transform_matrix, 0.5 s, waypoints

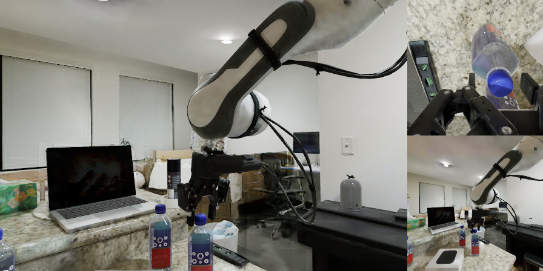R 459 -14 169, 17 -2 -98, 13 99 0, 60. Camera 23 399 365, 72 -70 1, -70 -72 -1
matrix: -0.977 0.126 0.172 0.459 0.125 0.992 -0.021 -0.014 -0.173 0.001 -0.985 0.169; gripper: 0.060

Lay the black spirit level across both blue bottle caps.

matrix: -0.981 0.120 0.151 0.508 0.118 0.993 -0.021 -0.033 -0.153 -0.002 -0.988 0.183
